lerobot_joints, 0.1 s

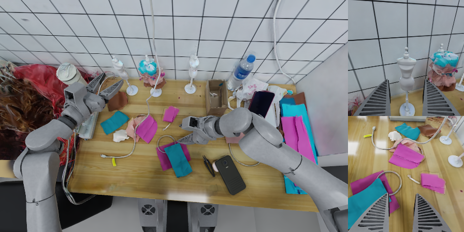R joints -38 -48 -48 -118 10 -55 54, 319 -21 73, 12 52 -85, 99 -16 4, 60. L joints 72 22 -12 -112 -13 40 -30, 524 268 206, 87 -35 -34, -37 -93 0, 78. Base. Camera 142 -9 788, 34 3 -94, 0 -100 -3
{"right_j1.pos": -37.7, "right_j2.pos": -47.7, "right_j3.pos": -48.3, "right_j4.pos": -117.8, "right_j5.pos": 10.2, "right_j6.pos": -55.1, "right_j7.pos": 53.6, "right_grip.pos": 50, "left_j1.pos": 72.3, "left_j2.pos": 22.2, "left_j3.pos": -12.5, "left_j4.pos": -112.2, "left_j5.pos": -13.3, "left_j6.pos": 40.4, "left_j7.pos": -30.4, "left_grip.pos": 65, "forward.pos": 0.0, "left.pos": 0.0, "turn_left.pos": 0.0}

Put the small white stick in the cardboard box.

{"right_j1.pos": -23.6, "right_j2.pos": -40.1, "right_j3.pos": -61.8, "right_j4.pos": -101.0, "right_j5.pos": 3.8, "right_j6.pos": -41.8, "right_j7.pos": 65.0, "right_grip.pos": 41, "left_j1.pos": 72.3, "left_j2.pos": 22.2, "left_j3.pos": -12.5, "left_j4.pos": -112.1, "left_j5.pos": -13.3, "left_j6.pos": 40.5, "left_j7.pos": -30.4, "left_grip.pos": 67, "forward.pos": -0.2, "left.pos": 0.2, "turn_left.pos": 0.0}
